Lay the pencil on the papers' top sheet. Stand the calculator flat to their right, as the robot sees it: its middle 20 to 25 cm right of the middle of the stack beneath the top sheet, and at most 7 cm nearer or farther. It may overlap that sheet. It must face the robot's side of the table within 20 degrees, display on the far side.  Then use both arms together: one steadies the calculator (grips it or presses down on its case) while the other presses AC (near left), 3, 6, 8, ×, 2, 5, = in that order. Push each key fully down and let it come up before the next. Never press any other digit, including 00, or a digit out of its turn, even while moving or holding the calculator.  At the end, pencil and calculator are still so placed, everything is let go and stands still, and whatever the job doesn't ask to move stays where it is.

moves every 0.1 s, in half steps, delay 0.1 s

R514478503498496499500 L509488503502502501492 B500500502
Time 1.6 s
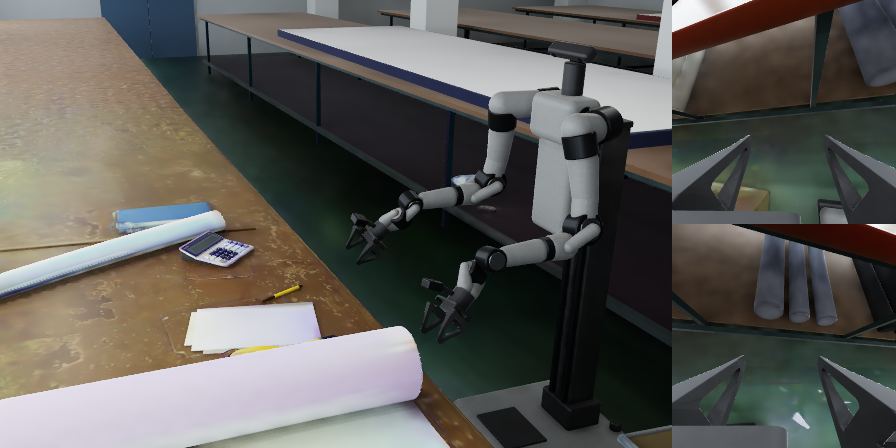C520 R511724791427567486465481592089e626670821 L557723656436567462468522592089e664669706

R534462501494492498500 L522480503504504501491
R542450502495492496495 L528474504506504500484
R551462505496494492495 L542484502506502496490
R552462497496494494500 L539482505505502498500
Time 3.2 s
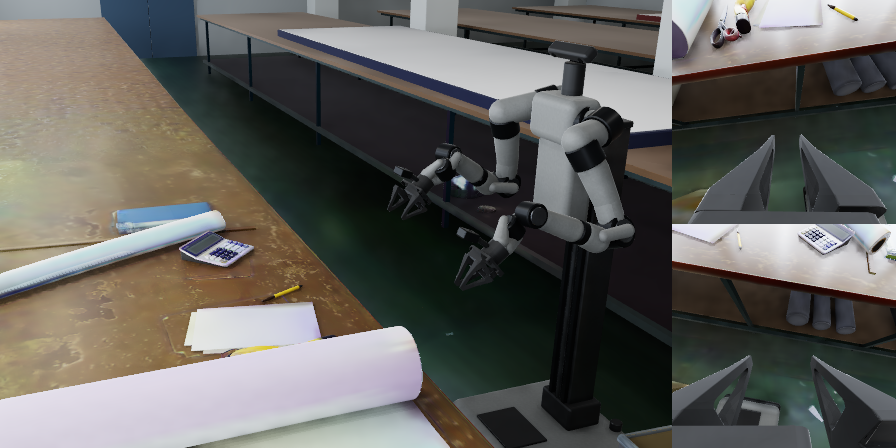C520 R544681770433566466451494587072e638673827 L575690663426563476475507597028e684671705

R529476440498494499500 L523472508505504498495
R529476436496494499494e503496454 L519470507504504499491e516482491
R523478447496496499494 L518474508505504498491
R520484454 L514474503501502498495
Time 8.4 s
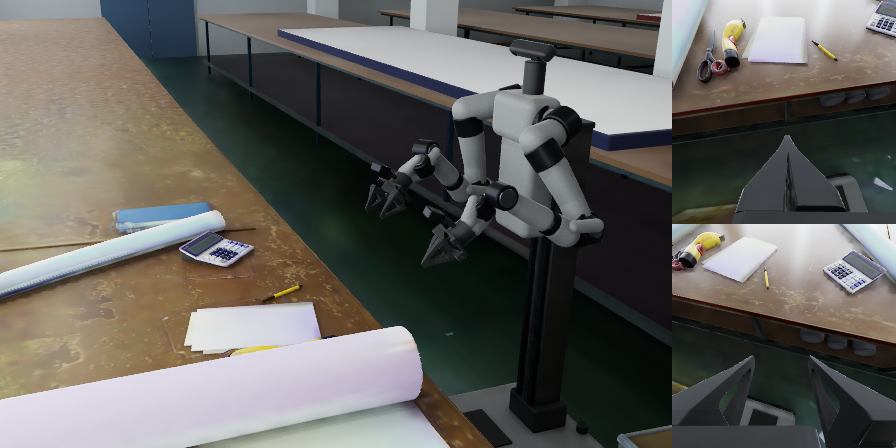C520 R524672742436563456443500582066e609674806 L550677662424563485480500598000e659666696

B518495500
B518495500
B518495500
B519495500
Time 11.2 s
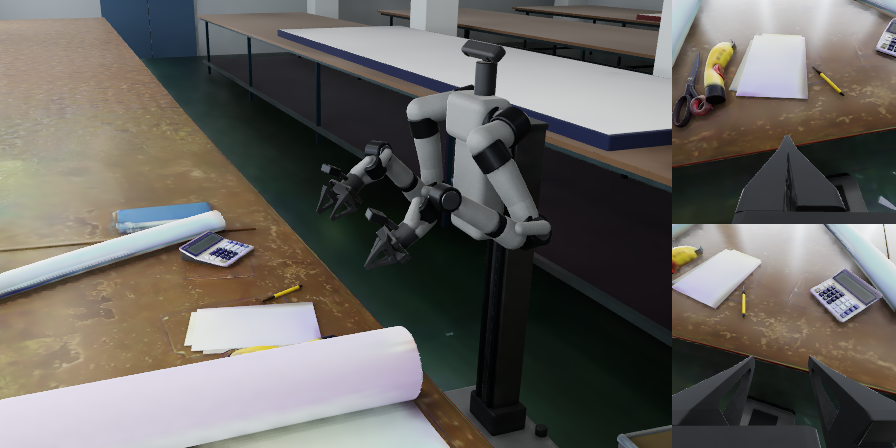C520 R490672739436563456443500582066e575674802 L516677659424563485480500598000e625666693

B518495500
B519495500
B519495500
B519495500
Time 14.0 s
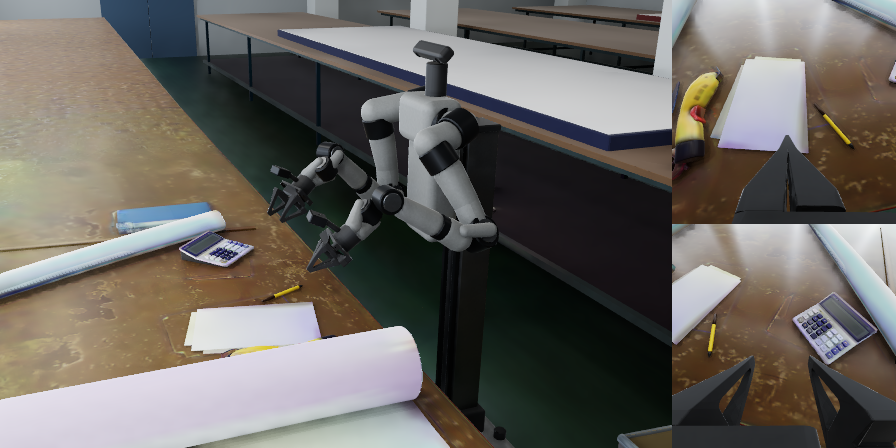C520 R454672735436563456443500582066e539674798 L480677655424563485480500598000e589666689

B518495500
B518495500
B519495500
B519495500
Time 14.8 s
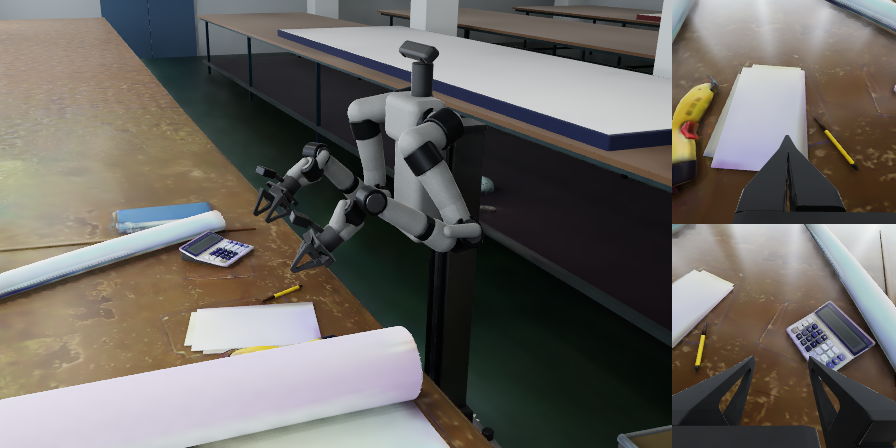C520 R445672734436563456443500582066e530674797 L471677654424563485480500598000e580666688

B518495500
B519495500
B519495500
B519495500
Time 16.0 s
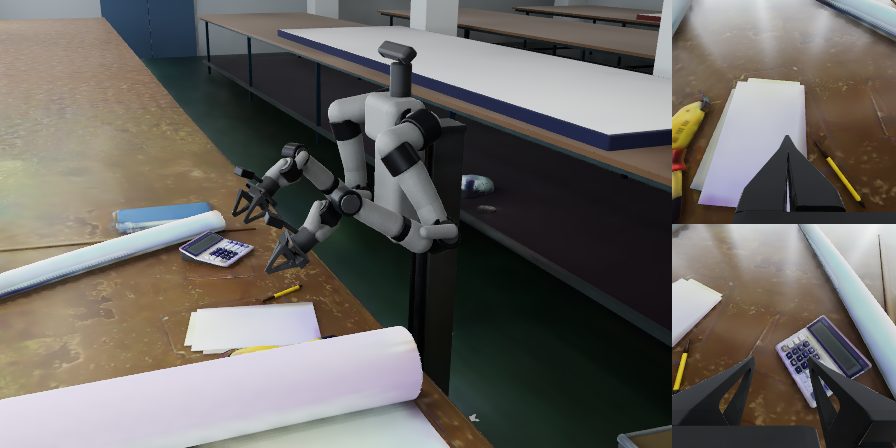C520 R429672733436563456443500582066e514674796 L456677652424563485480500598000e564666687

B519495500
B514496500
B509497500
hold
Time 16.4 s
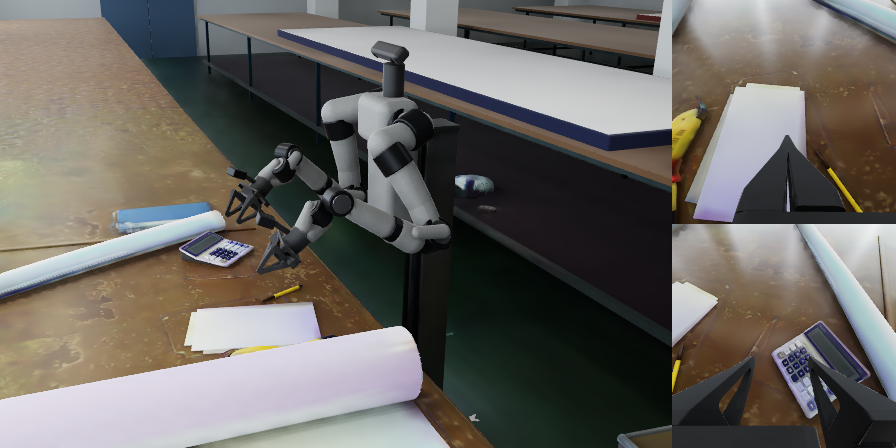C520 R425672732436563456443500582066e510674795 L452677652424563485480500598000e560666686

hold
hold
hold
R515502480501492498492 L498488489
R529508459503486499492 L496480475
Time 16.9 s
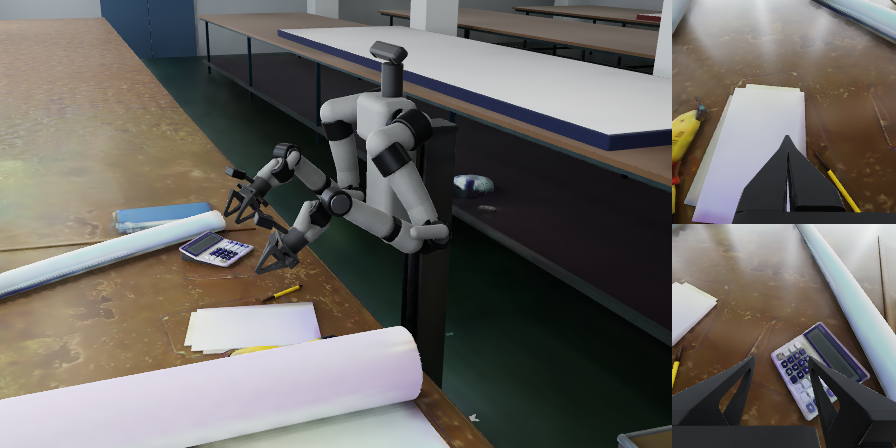C520 R425671732436563456443500582064e509674795 L451677652424563484480500598000e559666686

R540514446503484499491 L494470462
R540516446503488499500 L495470465
R534510452502490501500 L496472469e494470462
R532510452501490503500 L494470468503502499500e495466460
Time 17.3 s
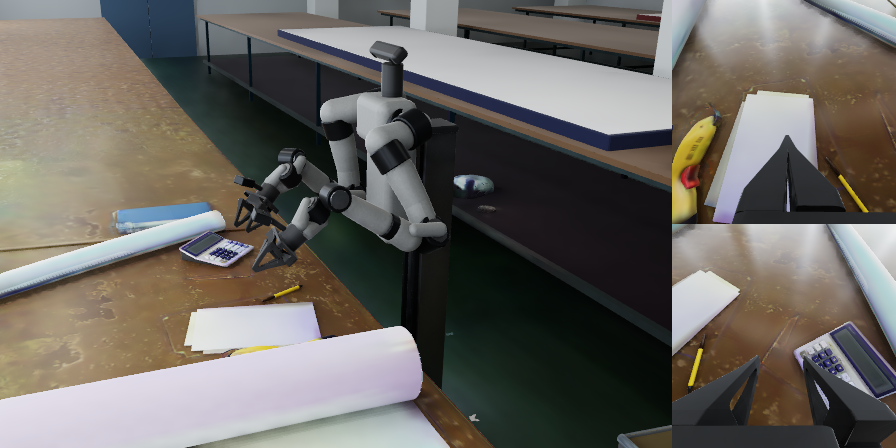C520 R434675721444566450434501575053e510674794 L450672645424563484480500598000e557663681

R533508448501490503500e522500474 L495468460
R532510450500492500500e526500469 L494468462
R537512447497490497491 L493470470
R540518446500490500491 L495470465
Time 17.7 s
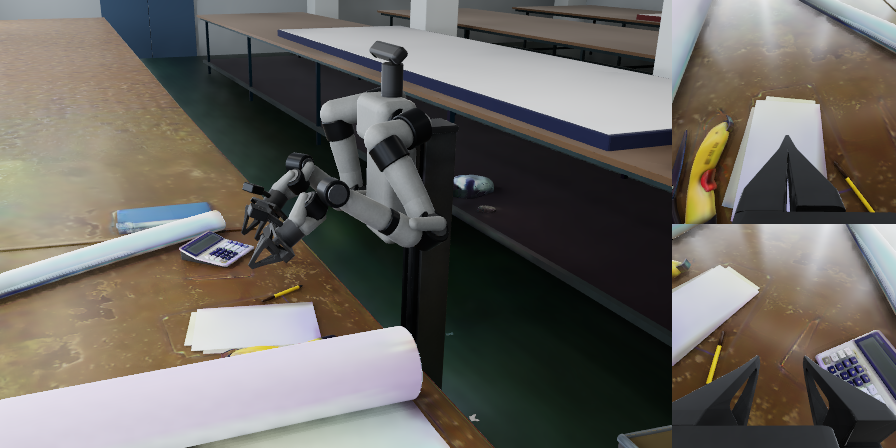C520 R442678709448566446428500569049e513674790 L449666637424563484480500598000e555657674

R535512449499490502500 L495470466
R516506474e506496489 L497482484e501476479
R514508471500496500500e505496487 L497482484e503472478
R513504475e499496491 L500488483e501480485
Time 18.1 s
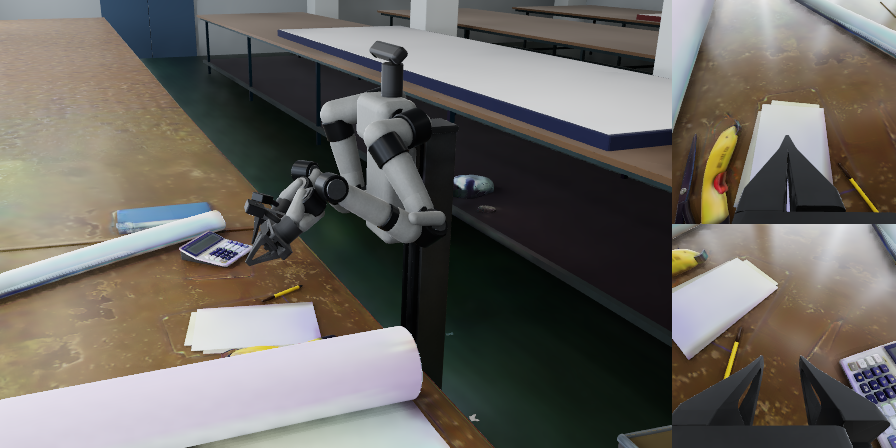C520 R447681702451566444424499565044e514673788 L448663632425564486481499598000e554654670

R526510462500492500500 L495476471
R513504475e495496496 L495480483e498484489
R519506469499494502500 L494476481
R508500482e492496497 L494484492e499486491
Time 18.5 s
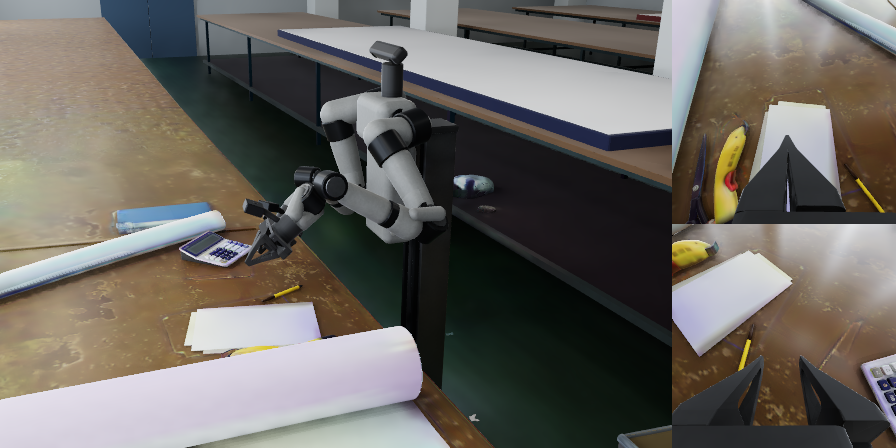C520 R452684697455568442421500562044e514673787 L448661628425565484480500598000e554650667

R517508468499494502500 L496484488
R512504477e491494497 L496488494e500490494
R523514466500492500500 L495486490
R523512459499492502500 L495482490
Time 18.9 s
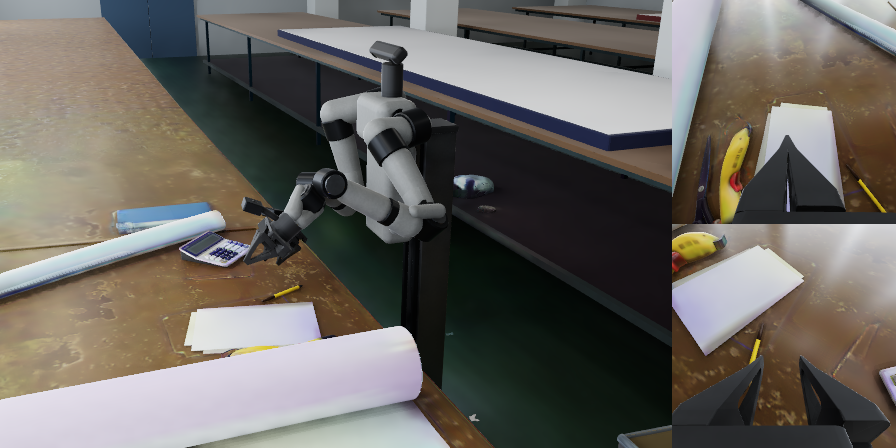C520 R456687692457568441419500559044e513673786 L448659625425565484480501598000e553648666

R517508470e493494491 L496486492e500488494
R513512475499496502500 L496490499
R514518471499494502500 L497494501
R517526470500492500500 L497494501
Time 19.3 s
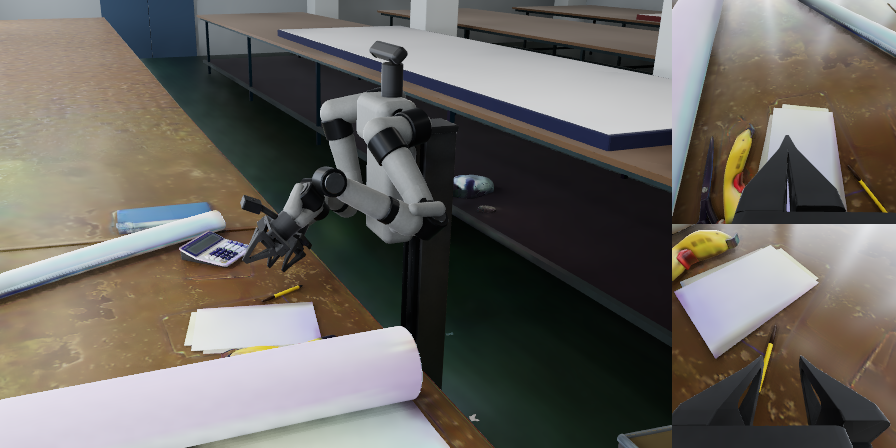C520 R460690686460568439416500555044e513672785 L448658624425565484480501598000e553647665

R516516474498494499500 L497494501
R510508476497496501500 L497496501
R508508482497494501500 L497496501
R506510489498492499500
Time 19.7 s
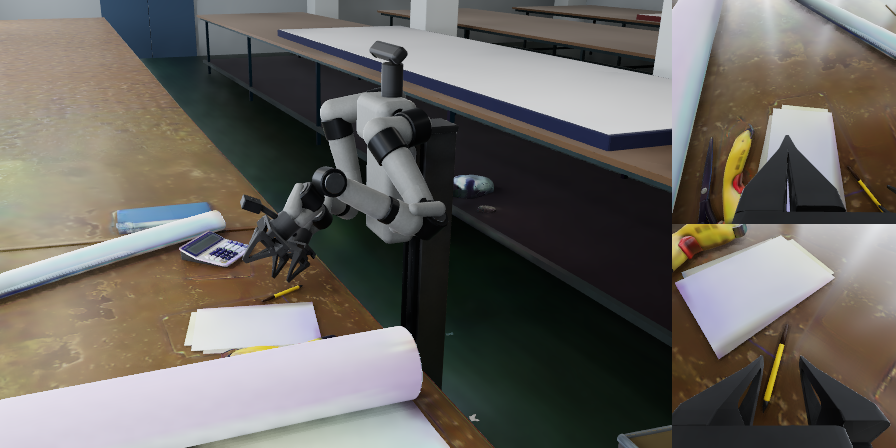C520 R463695681463569437414500551044e512672783 L447657624425564485480500598000e553647665

R500508494500494500500
R500512494499494502500
R504516495500494500500e508500501
R503514497500494500500e508500501
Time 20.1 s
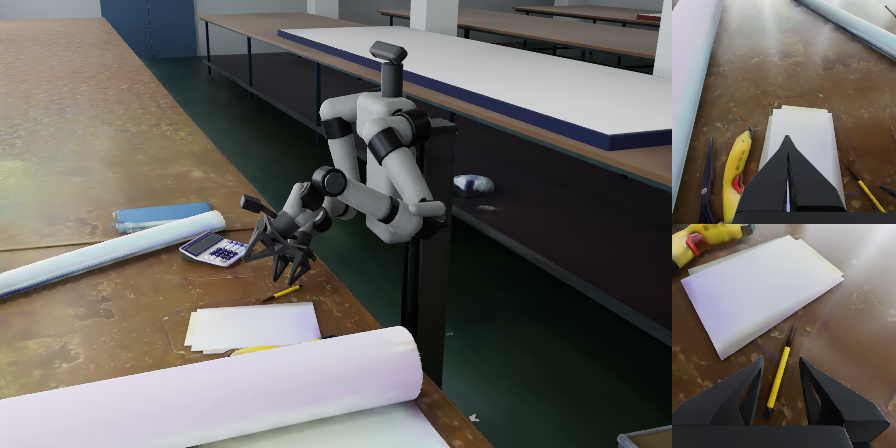C520 R463697679465568436412500548044e511672784 L447657624425564485480500598000e553647665

R503508497 Le506490496
R503506499 Le506490494
L504500495
L503502497
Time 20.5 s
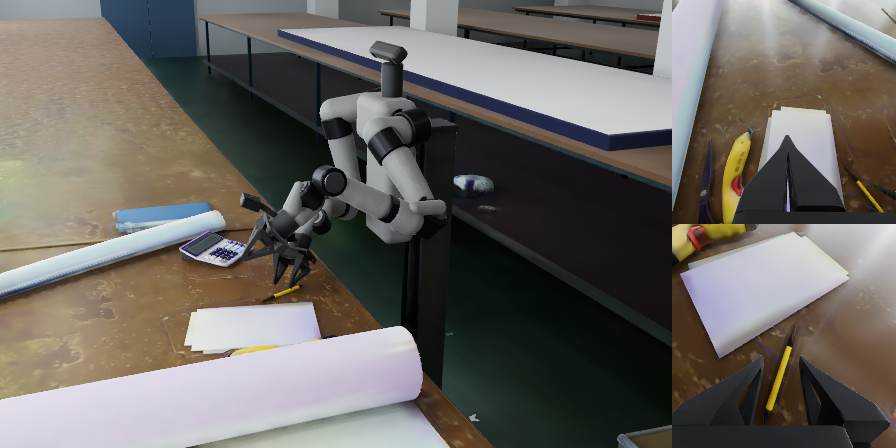C520 R464698679466568435411499546044e511672784 L447656625424563485481500598000e553646664

hold
R500506500
R499512502
R499514504
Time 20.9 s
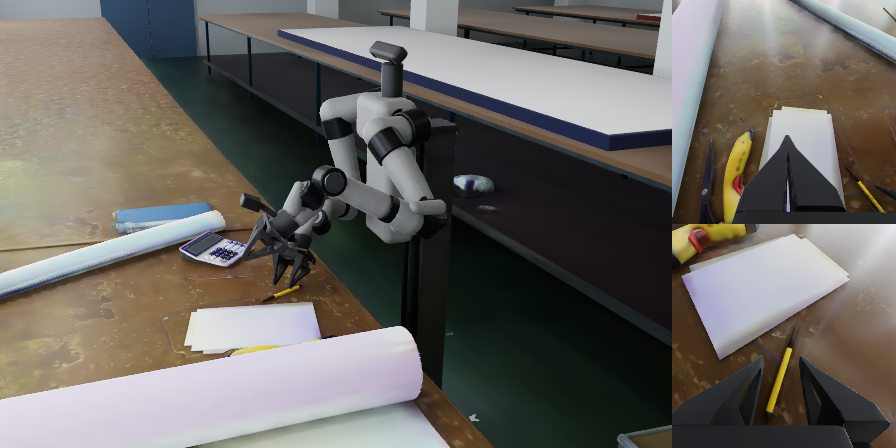C520 R464698679466567434411500546044e511672784 L447656624424563485480500598000e554646664

R500516506
R498516506
R500516506
R501516504
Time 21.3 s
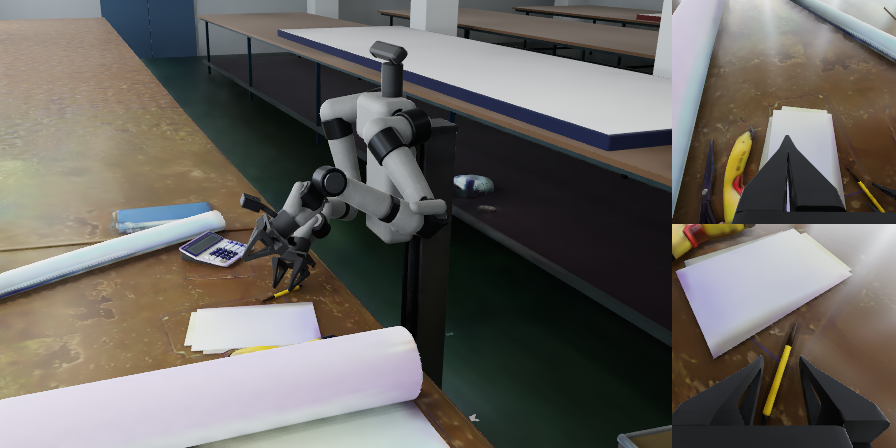C520 R463701679466567434411500546044e512672785 L447656624424564485480500598000e554646664

R501516503
R501516503
R501514504
R499516504
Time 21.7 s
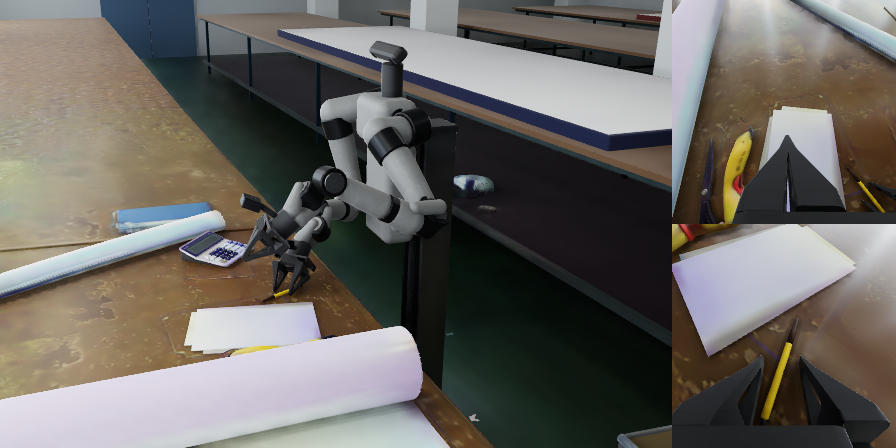C520 R463704679466567434411500546044e512672785 L447656624424564485480500598000e554646664

R499516504
R500500500500500500500
R500500500
hold
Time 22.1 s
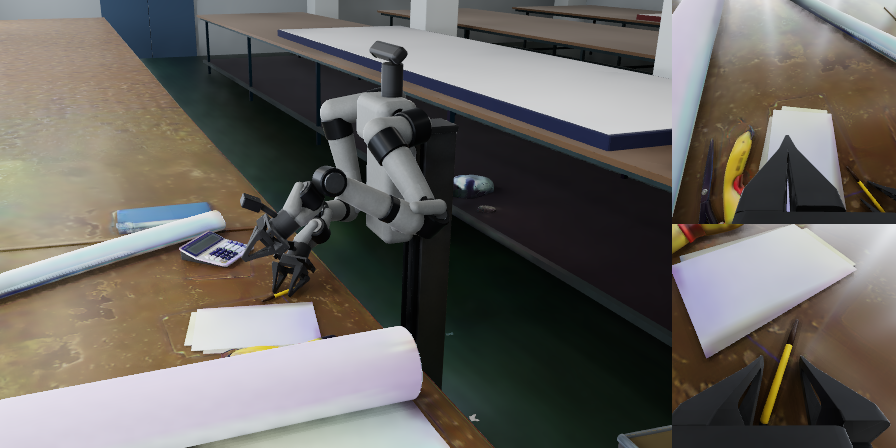C520 R463704679466566433411500546044e512672785 L447656624424564485480500598000e554646664

hold
R501502503500500500460
R501502503500500500460
R499502502500500500471
R497500503502500501491
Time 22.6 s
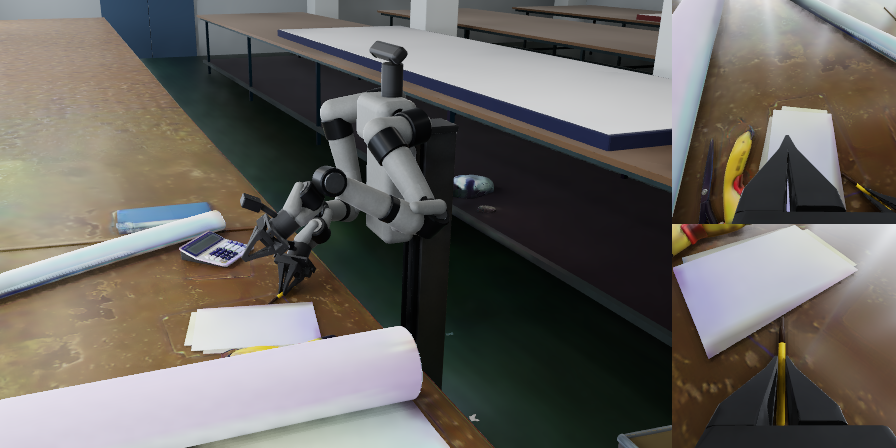C520 R463704678466566433411501546007e512672785 L447656624424564485480500598000e554646664

R499500504502500501494
R497498501500500500494
R497498501500500500494
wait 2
R496478492
R493458483
R496444452500496500494
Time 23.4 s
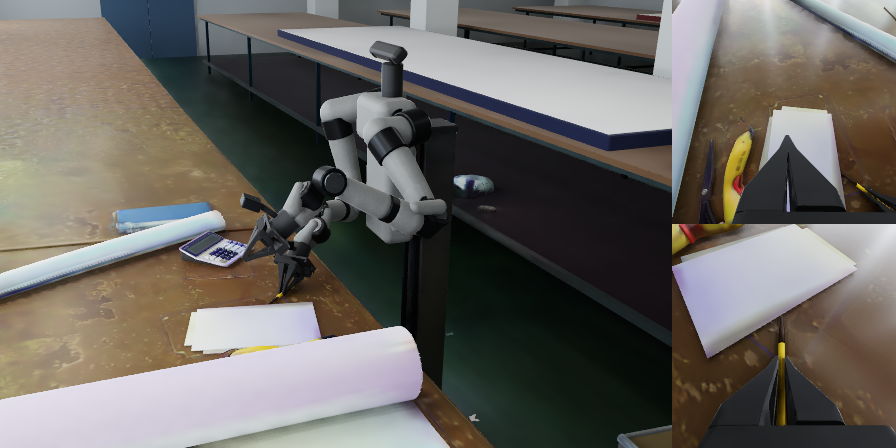C520 R463704679467567434411501546007e512672784 L447656624424564485480500598000e554646664

R493434423497494501494
R499440413497494501494
R499454417497494501494
R500470434
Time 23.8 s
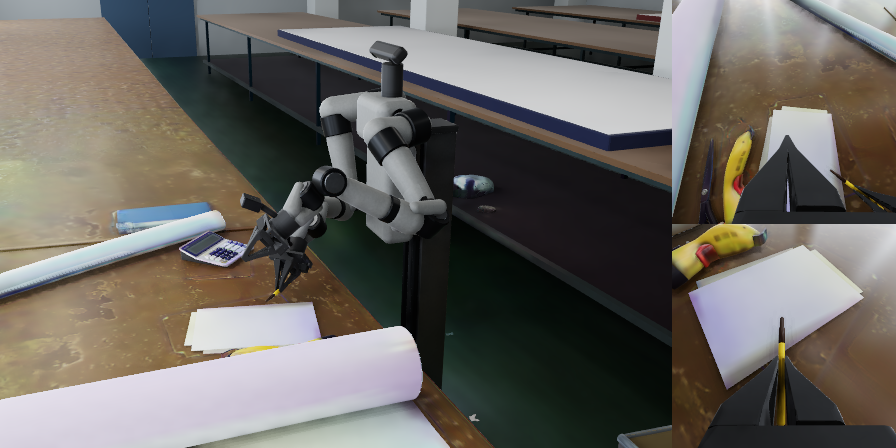C520 R462696666469568433410502543007e508668773 L447656624424564485480500598000e554646664

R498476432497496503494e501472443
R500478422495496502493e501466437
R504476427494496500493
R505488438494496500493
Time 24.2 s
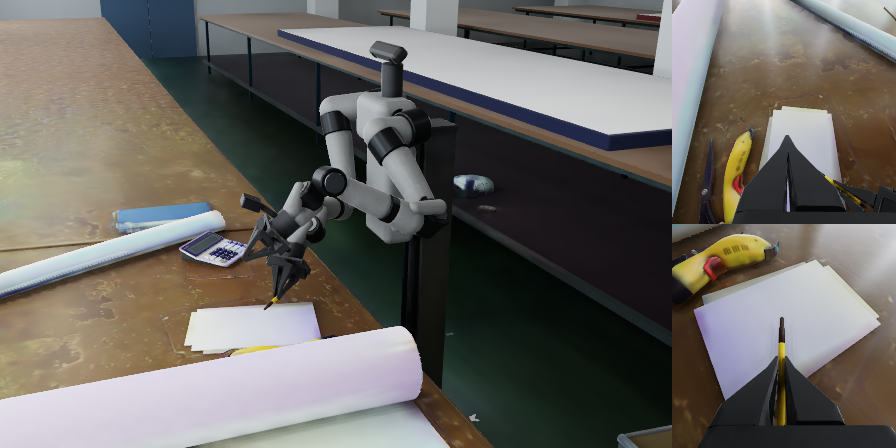C520 R462695653471568433408500540007e506662761 L447656624424564485480500598000e554646664

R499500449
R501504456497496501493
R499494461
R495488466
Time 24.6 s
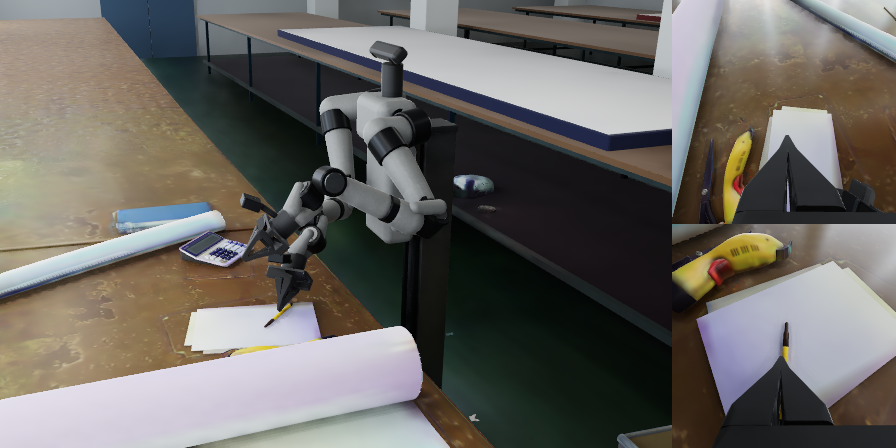C520 R464699645473568432407501538000e504658755 L447656624424564485480500598000e554646664

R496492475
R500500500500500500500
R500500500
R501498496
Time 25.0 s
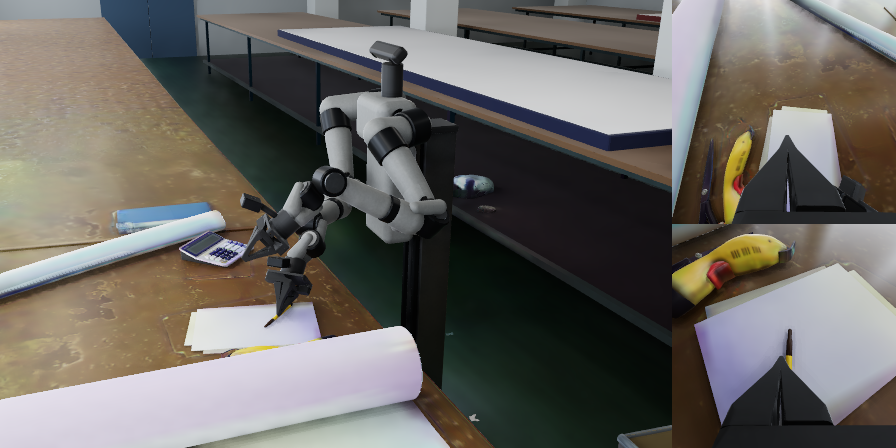C520 R464700642473568432407501538000e503656752 L447656624424564485480500598000e554646664

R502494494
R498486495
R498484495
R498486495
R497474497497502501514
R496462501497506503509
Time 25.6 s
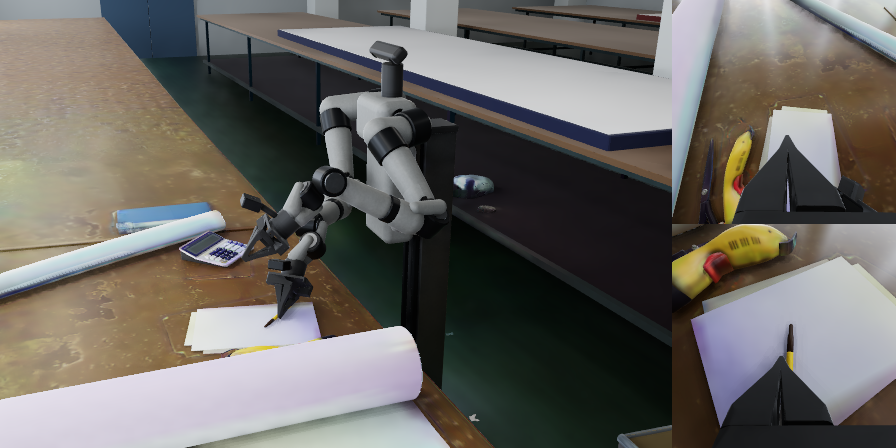C520 R464702643474569433407501537001e504656753 L447656624424564485480500598000e554646664

R495470507497506501527
R498490512500504500520
R499504516501504498512
R500506519
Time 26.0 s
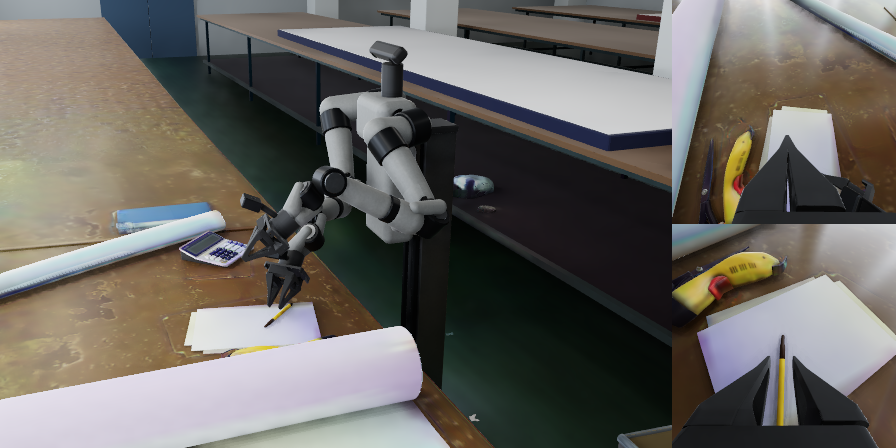C520 R461695643470566432408500540027e504656753 L447656624424564485480500598000e554646664

R501504515
R501502509
R503502503
R504500501
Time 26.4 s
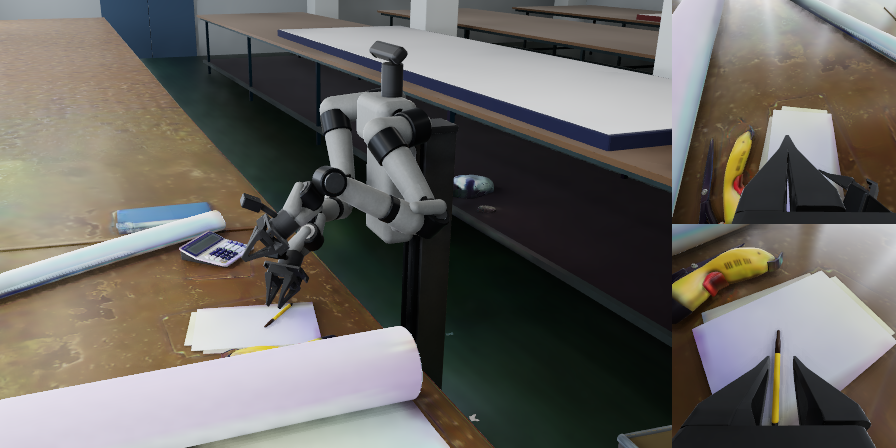C520 R461696645469567432409500541028e505658755 L447656624424564485480500598000e554646664

R506500502
R504498501
hold
hold
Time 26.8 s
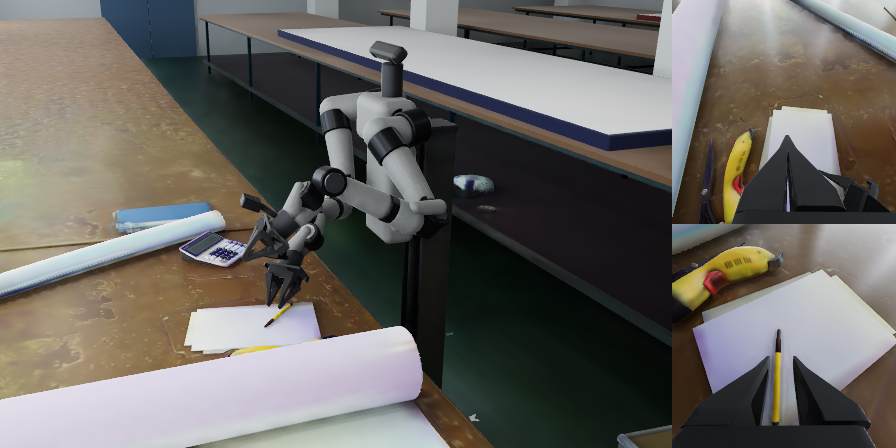C520 R461696645470567432409501541028e505658755 L447656624424564485480500598000e554646664

hold
R504504501
R506508502
R508512503
R508514503
R504510499
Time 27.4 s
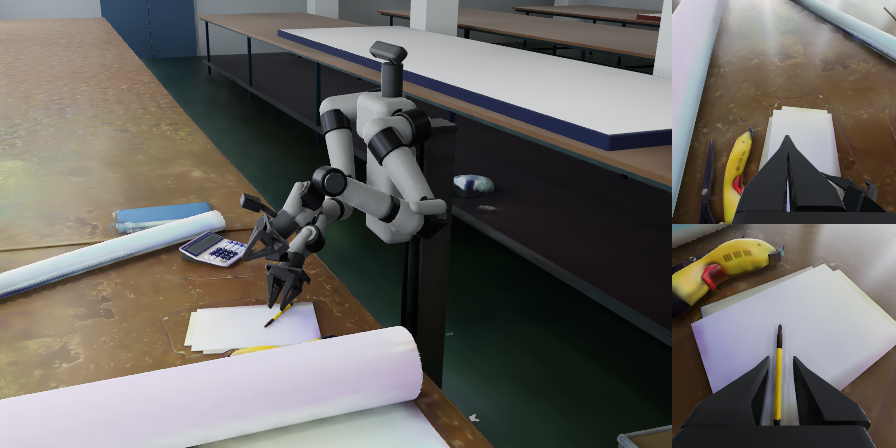C520 R462698646470568433409501541028e505658755 L447656624424564485480500598000e554646664

R504510499
R502512501
R502516501
R500514500e513502498
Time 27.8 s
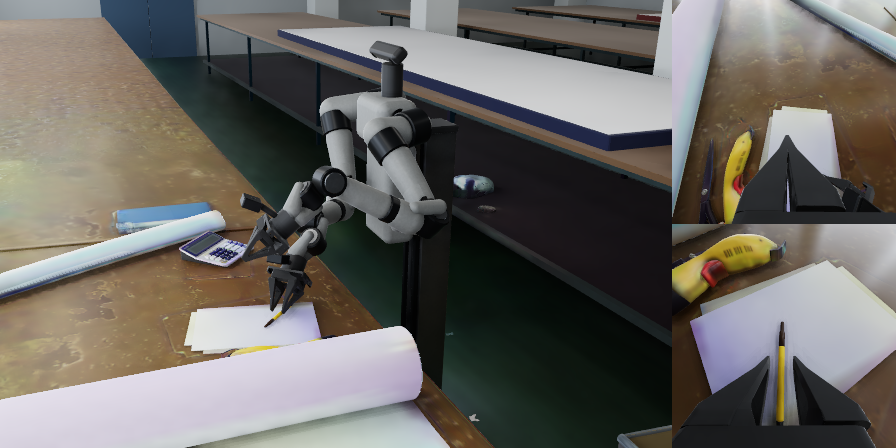C520 R463701646470567432409501541028e506659756 L447656624424564485480500598000e554646664

R499512502e515504499
R501510503
R502508501
R502510501
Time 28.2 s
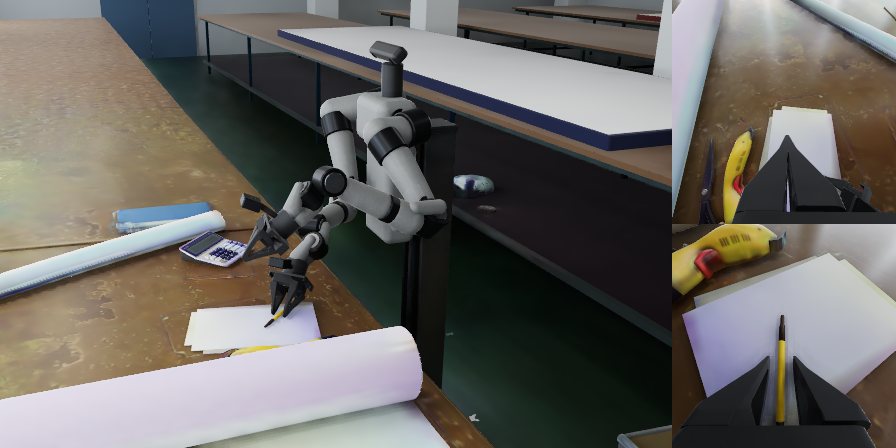C520 R463703647469567433409500542028e508660756 L447656624424564485480500598000e554646664

R501514504
R502518507
R504524508
R500500500500500500500
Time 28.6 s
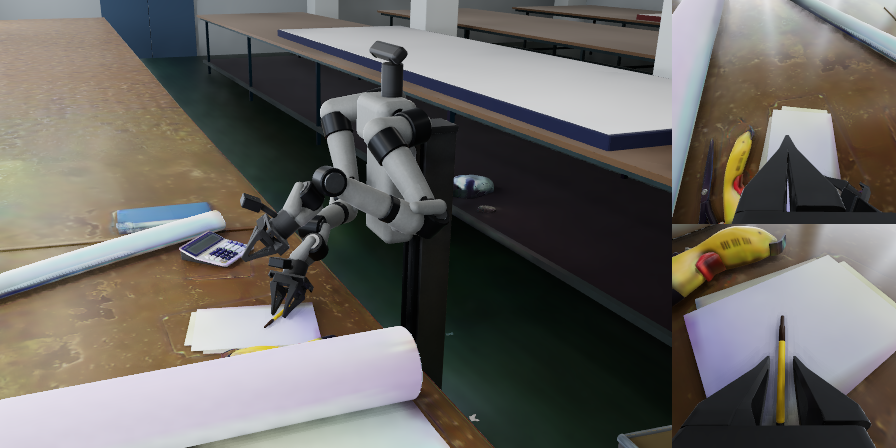C520 R463703646469566431409500542028e508660756 L447656624424564485480500598000e554646664

hold
hold
hold
R500500500500500500472
R500500500500500500472
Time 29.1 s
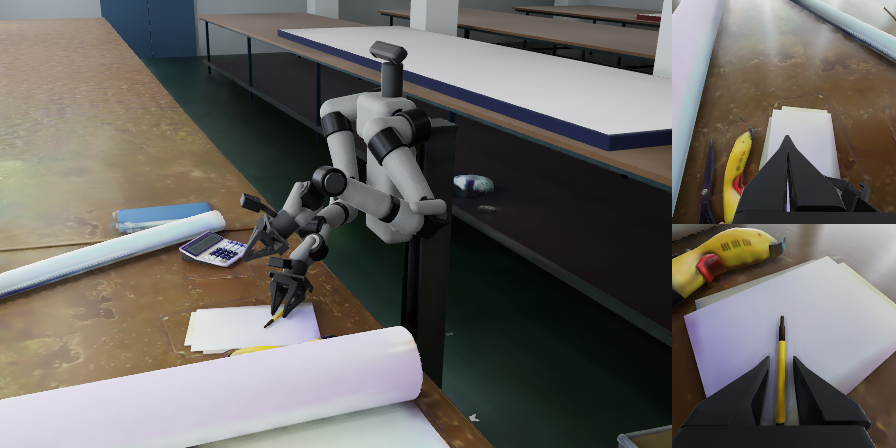C520 R463703646469565431409500542021e508660756 L447656624424564485480500598000e554646664

R500500500500500500486
R500500500500500500493
R500500500500500500493
R500500500500500500493
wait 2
R500478500
R500456500
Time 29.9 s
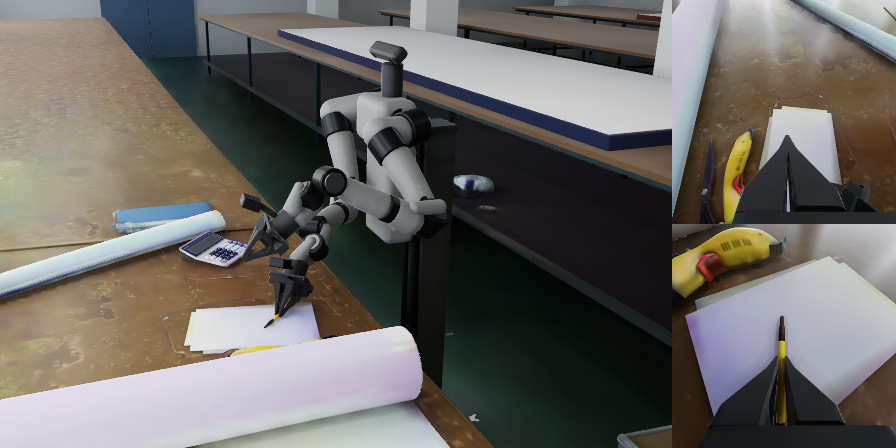C520 R463703646469565431409500542007e508660756 L447656624424564485480500598000e554646664

R498452489500506500493
R493452470497510501493
R493476470497512501493
R491490478497510501493
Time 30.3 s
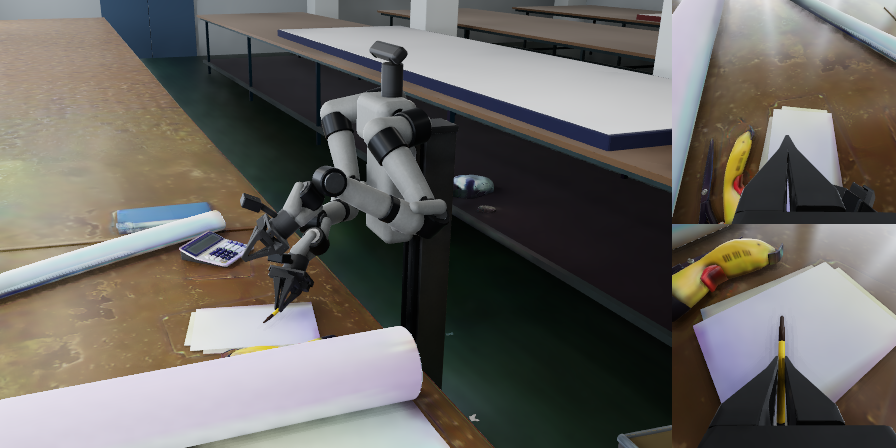C520 R463698644467567433411501545007e509658753 L447656624424564485480500598000e554646664

R491500484497508501493
R491500489497508503493
R490488486495506502493
R491490490497508503493
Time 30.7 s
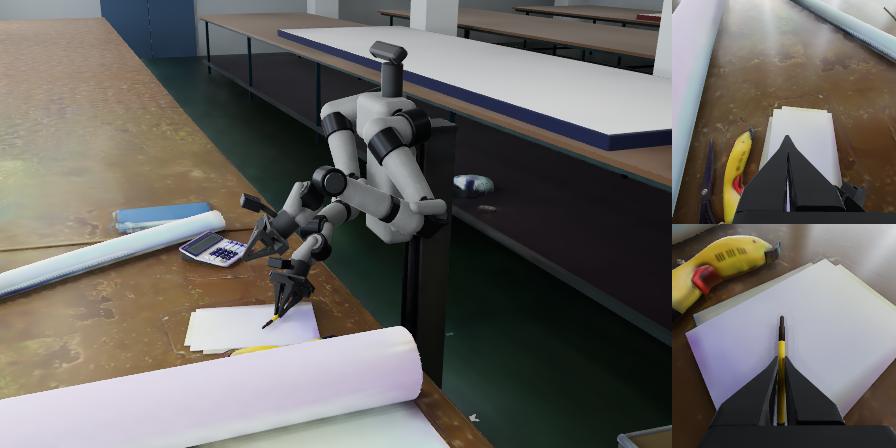C520 R463702642465567435413501549007e509656750 L447656624424564485480500598000e554646664

R489492494497510503493
R494496494497510503493
R491494495497506503493
R492490497499504502525e511496493
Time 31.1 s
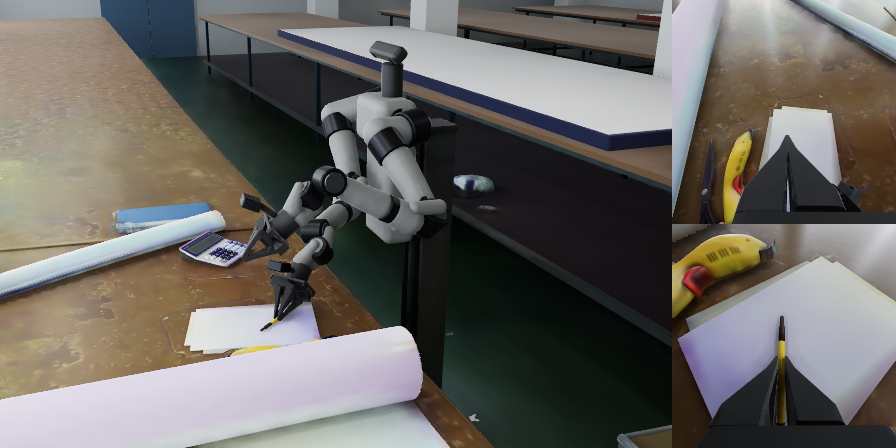C520 R463703641461566436415501553007e509655748 L447656624424564485480500598000e554646664

R494490498499502502525e510498495
R498488495496500499519
R498490495
R497488497
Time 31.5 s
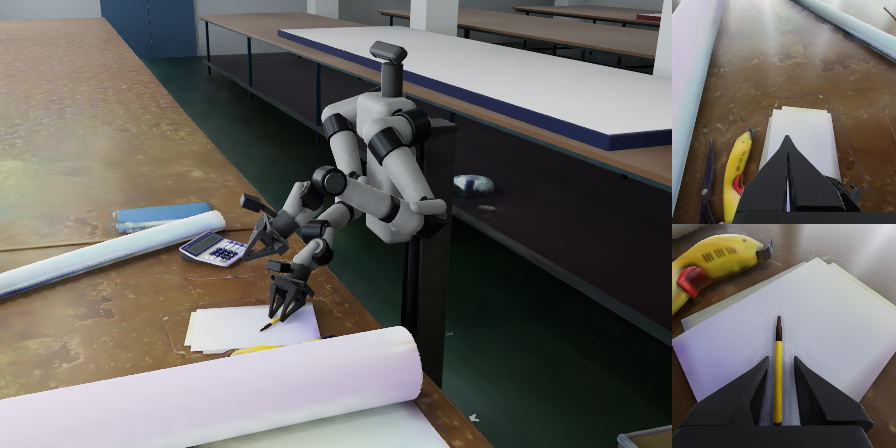C520 R462703641460566437416500554030e510654748 L447656624424564485480500598000e554646664

R499490497
R499492497
R498494499
R498496499
